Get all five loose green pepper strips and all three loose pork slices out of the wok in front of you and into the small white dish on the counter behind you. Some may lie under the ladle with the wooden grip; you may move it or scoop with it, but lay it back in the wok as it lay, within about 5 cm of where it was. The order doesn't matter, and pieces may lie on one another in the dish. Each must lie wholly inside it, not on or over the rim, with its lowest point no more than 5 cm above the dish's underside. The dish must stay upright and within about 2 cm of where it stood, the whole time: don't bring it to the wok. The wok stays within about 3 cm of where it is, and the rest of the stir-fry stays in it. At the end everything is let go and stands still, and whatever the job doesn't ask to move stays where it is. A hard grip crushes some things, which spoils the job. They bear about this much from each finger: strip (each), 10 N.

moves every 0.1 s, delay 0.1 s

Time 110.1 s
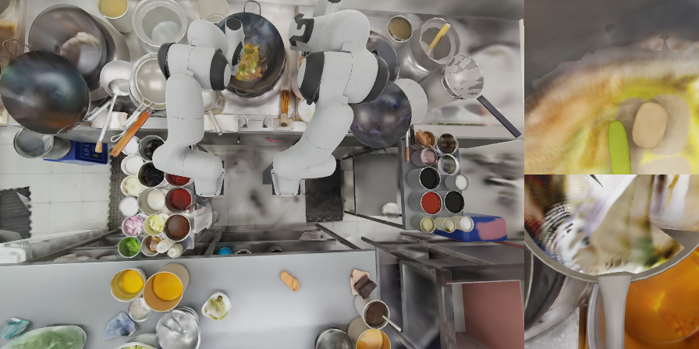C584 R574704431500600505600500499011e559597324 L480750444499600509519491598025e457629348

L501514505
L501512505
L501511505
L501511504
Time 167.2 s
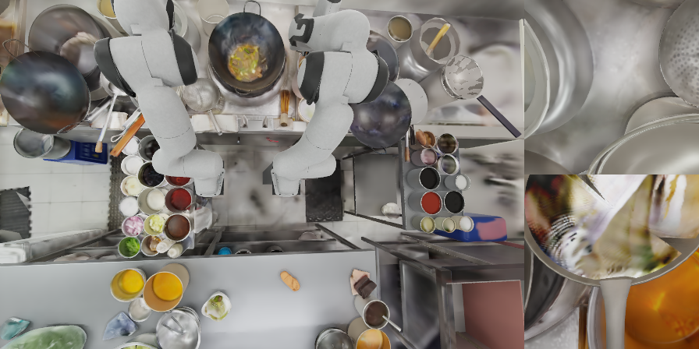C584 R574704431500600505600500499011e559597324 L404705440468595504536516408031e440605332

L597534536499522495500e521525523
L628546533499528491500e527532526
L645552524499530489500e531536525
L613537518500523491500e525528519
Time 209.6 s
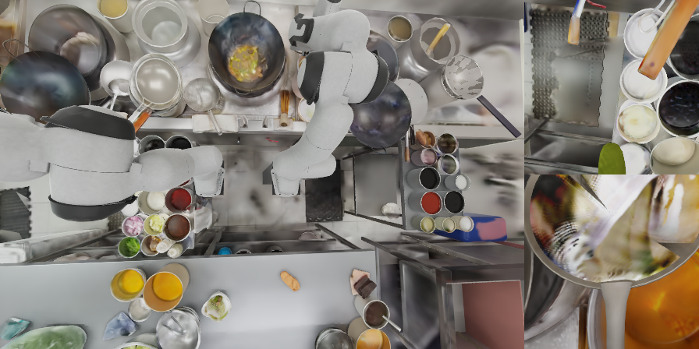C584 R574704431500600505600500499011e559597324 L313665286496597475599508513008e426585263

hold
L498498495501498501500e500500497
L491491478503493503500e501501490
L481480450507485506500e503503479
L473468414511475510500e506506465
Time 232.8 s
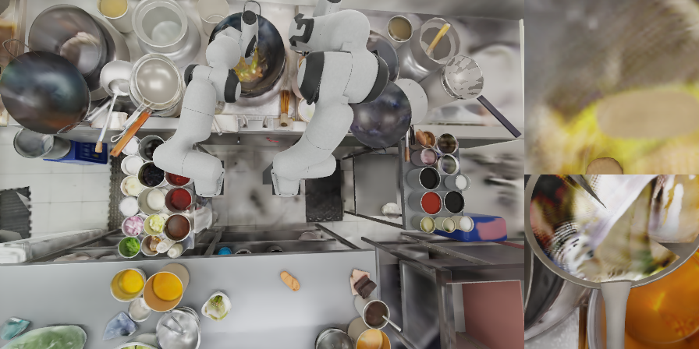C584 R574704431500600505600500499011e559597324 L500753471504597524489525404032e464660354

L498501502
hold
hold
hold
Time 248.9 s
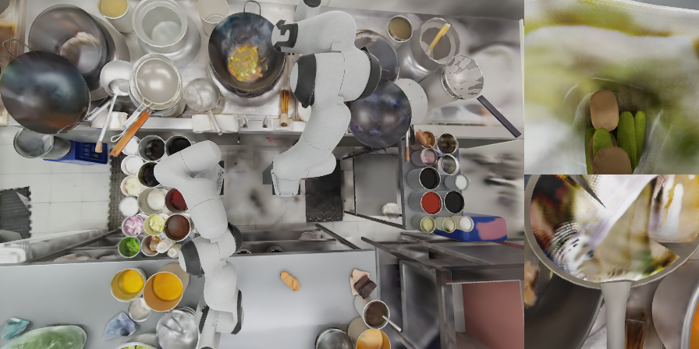C584 R550706433498599514600501508011e553597324 L462750089499600500406499535030e470653200

R450500506511497501490 L503508493
R451500506511497501490 L503508493
R453500507511497501490 L503509494
R454501507511498501490 L503493494
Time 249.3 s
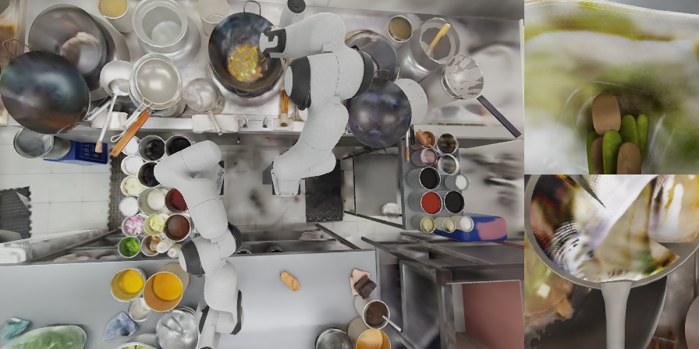C584 R535706434496598522599502513011e550597323 L462750089499600500407499536029e470653200

R454502508511498501490 L503475496
R453504509511498501490 L503457497
R465505509509499501490 L504458499
R465510510508498501490 L505452504
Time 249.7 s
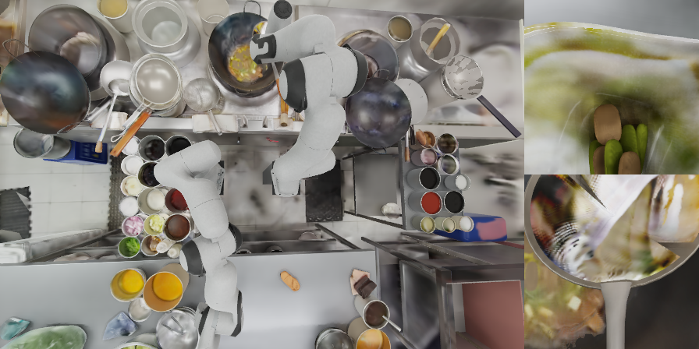C584 R524706434494596528599501516011e546597323 L461747087498600498406499535029e470654200

R465515511509498501490 L505449508502500498500
R461518512510498502490 L504446512502500498500
R467516512509499502490 L503456513503500498500
R471524511508499502490 L503454516503500498500
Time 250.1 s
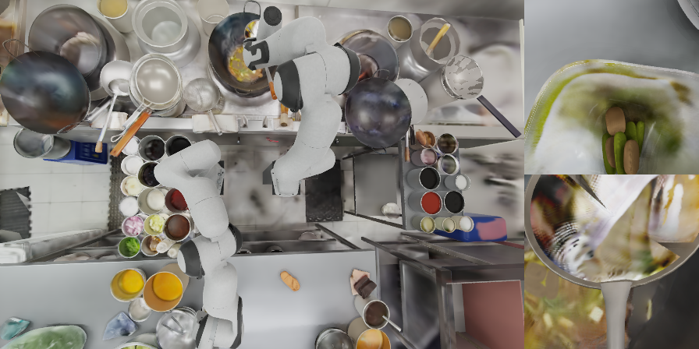C584 R512709434492594534598501521011e542600325 L463733085499600497407500536029e471647201

R476530513508499501490 L502453517503499499500
R477537514509499501490 L501448518503499500500
R482531514508499501490 L501457518503499500500
R486536513506500501490 L500469517503499500540
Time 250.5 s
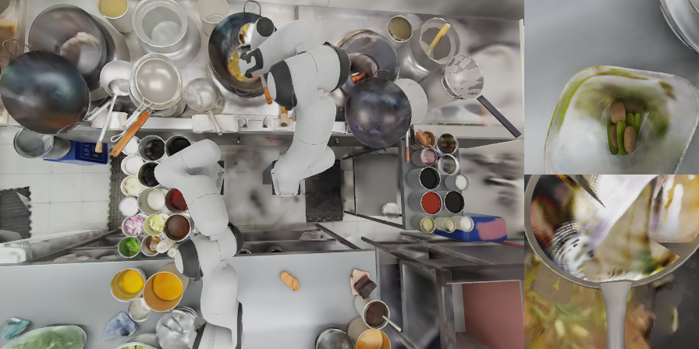C584 R507716434491592537597500523011e539603329 L463723086500600497407501536029e472641203

R490540513505501501490 L499483516503499500540
R493544514504502501490 L498492515503499500535
R494549513504502501490 L498496514503499500513
R494553513504501502490 L499495513503499500500
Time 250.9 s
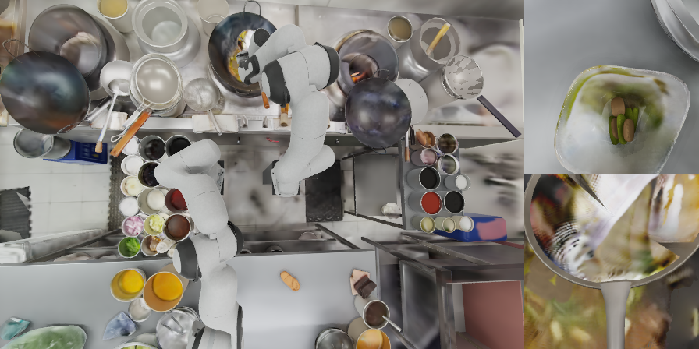C584 R505727435491592538597500524011e536610334 L464718087500600498407501536075e472637204

R494553513505501502490 L500494512
R494543513505501502490 L500493510
R495532513504502502490 L501494508
R495520512504502502490 L501496505
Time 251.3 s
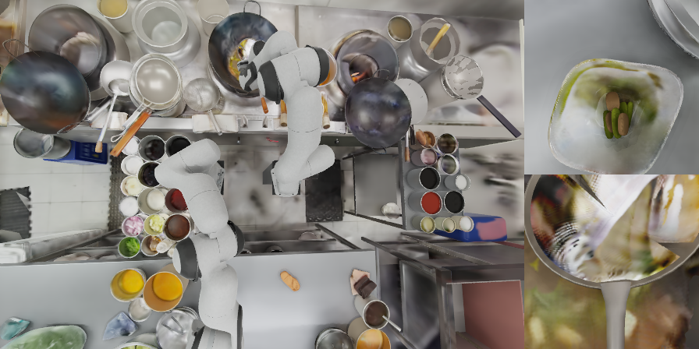C584 R505742435491592538597499524011e533618340 L463717089499600500406500535076e473636205

R495511512504502502490 L501499502
R495505511505502502535
R496504510504501502535 L500502499
R496504509504501502531 L499502498
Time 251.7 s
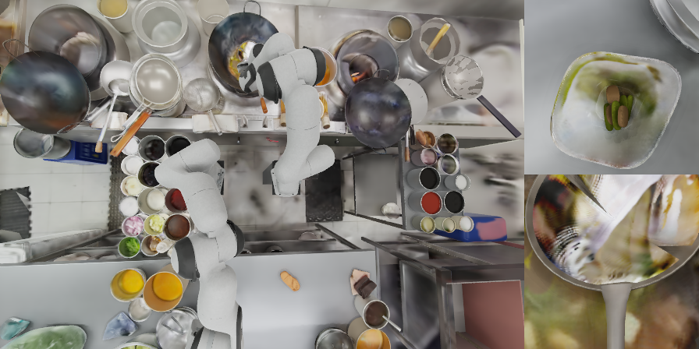C584 R505743436491591539597499524036e532621342 L464716090501600500406500535076e472634206

R497507506503501501509 L499501497
R498508504502501501500 L499501497
R498509503 L499501497
R498509503 L499501497
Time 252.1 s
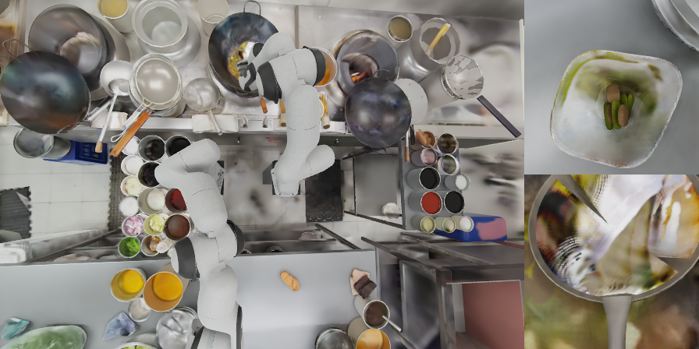C584 R504743437491591540597500524043e532621342 L464717090501600501406500535076e472634206

R498508502 L499501497
R499505502 L499501497
R499487501 L499501497
R500469500 L500501497
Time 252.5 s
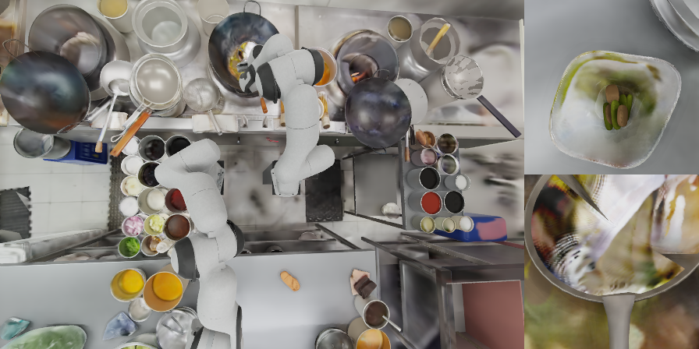C584 R504745438490590542597500523043e532622343 L463717090501600501406500535076e472634206

R500460499 L501501497
R502450492 L501501497
R504445485 L501501497
R506448479497500499500 L500501498
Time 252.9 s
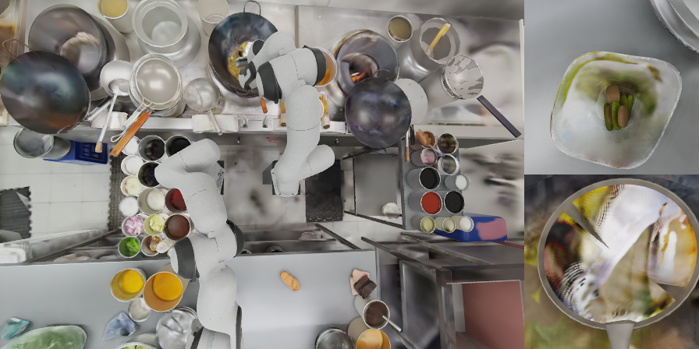C584 R503735441489589545597500523043e533618340 L463716090501600500406501535076e472634206

R507447474496500499500 L499502498
R508450471496500499500 L499502499
R508453471495500498500
R507465473495500498500
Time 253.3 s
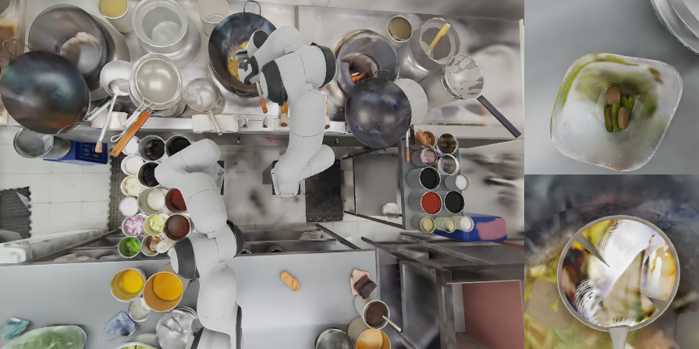C584 R503722439489588545597501523043e535610334 L463717090501600500406500535076e472634206

R507470474495500498535
R506474476496500499535
R507477477496500499521
R506478478496500499500
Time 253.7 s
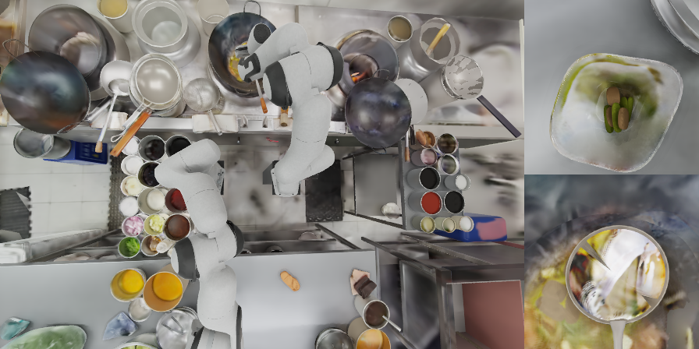C584 R504714436489589545597500523080e537604329 L463717090501600500406500535076e472635206

R506480479496500499500
R506482480496500499500
R505484481496500498500
R505485481496500498500
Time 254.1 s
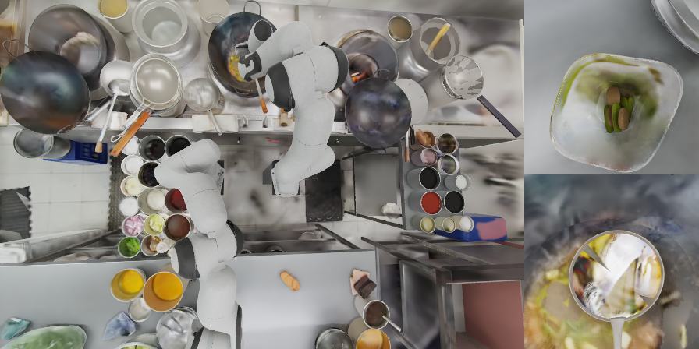C584 R504710435489589545597501522076e538602326 L463717090501600500406500535076e472635206

R505485481496500499500
R505487482496500499500
R505490482496500499500
R505492483496500499500
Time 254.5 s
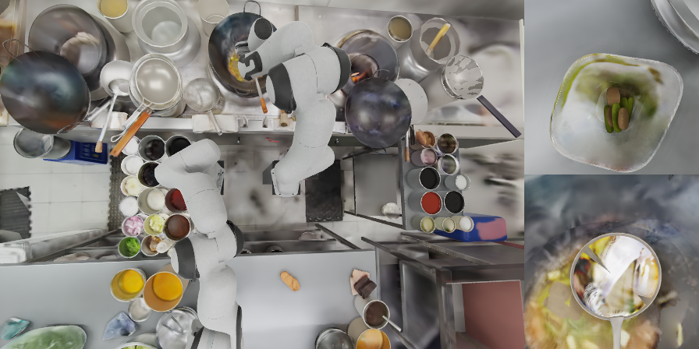C584 R504708435490589545598500522076e538600325 L463717090501600500406500535076e472635206

R504494484496499499500
R504495484496499499500
R504495484496499499500
R503494486497499499500
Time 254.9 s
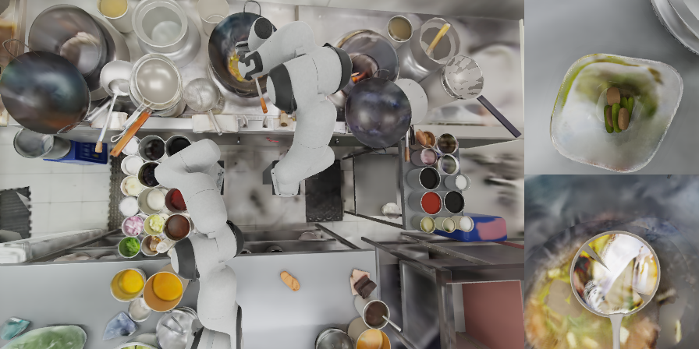C584 R505708433490589543598500522076e539599323 L463717090501600500406500535076e472635206

R502495490
R500497494
R500499498
R499502500
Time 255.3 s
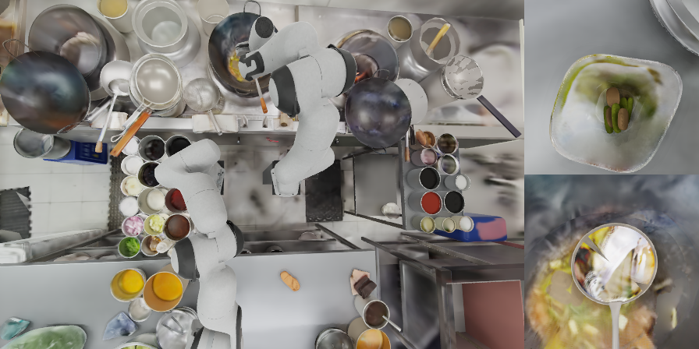C584 R506706430490590542598500522076e540597321 L463717089500600500406500535076e472635206

R500503502
R500502503
R500502504
R500502504
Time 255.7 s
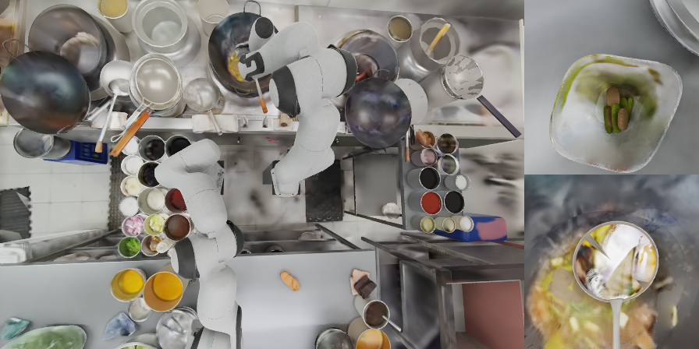C584 R506706430490590542597500523076e540597321 L463717089500600500406500535076e472635206

R500502504
R500502504
R500502504
R500502504
R500501504
R499501504
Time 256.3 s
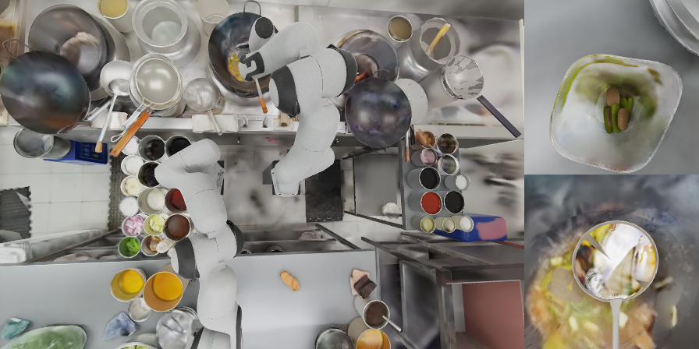C584 R506706430490590542597500523076e540597321 L463717089500600500406500535076e472635206

R499500503
hold
hold
hold
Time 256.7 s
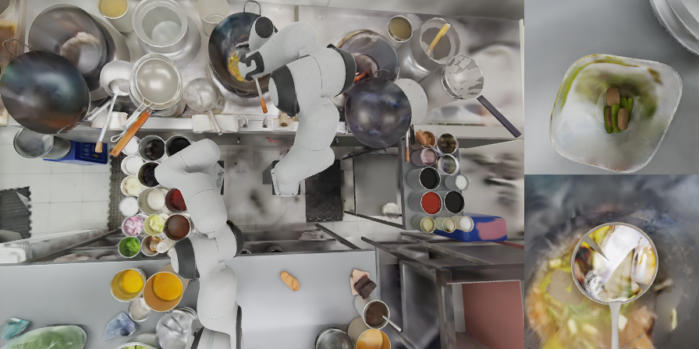C584 R506707431490590542597500523076e540598322 L463717089500600500406500535076e472635206

hold
hold
hold
hold
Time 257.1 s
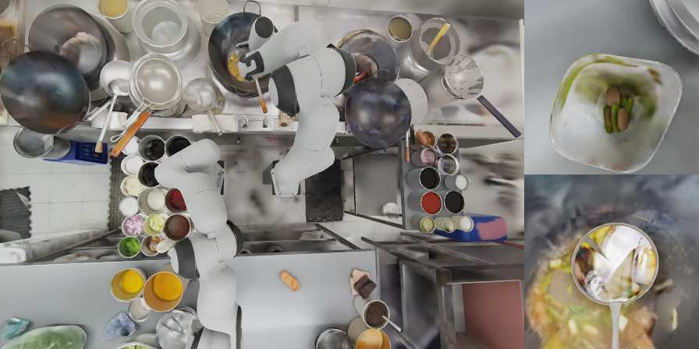C584 R506707431490590542597500523076e540598322 L463717090500600500406500535076e472635206

hold
hold
hold
hold
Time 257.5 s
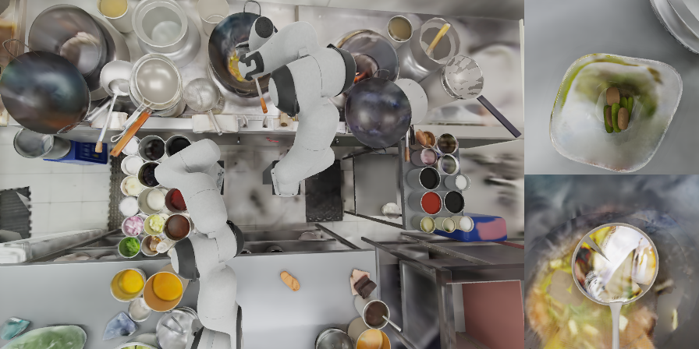C584 R506706431490590542597500523076e540598322 L463717090500600500406500535076e472635206

hold
hold
hold
hold
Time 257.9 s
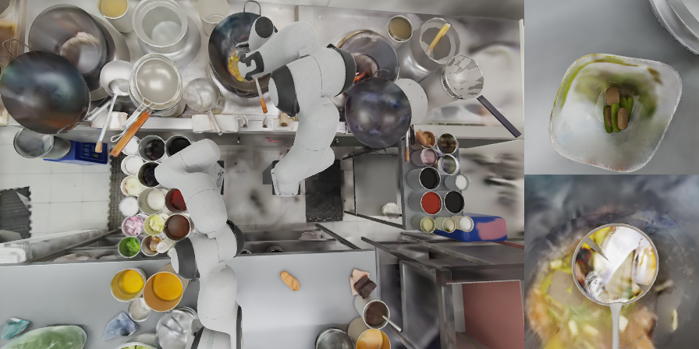C584 R506706431490590542597500523076e540598322 L463717090500600500406500535076e472635206

done
